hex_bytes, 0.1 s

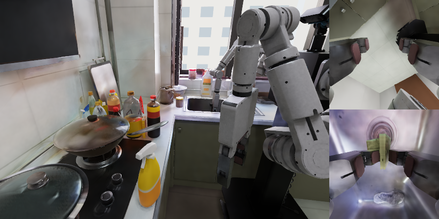R 473 717 1465, -3 100 0, 22 1 98, 22. L 231 411 437, 8 100 5, 72 -10 69, 102. Camera 767, 0 38 92, 100 0 0

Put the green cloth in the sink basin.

8028007F880080880F67C800800800800800800000
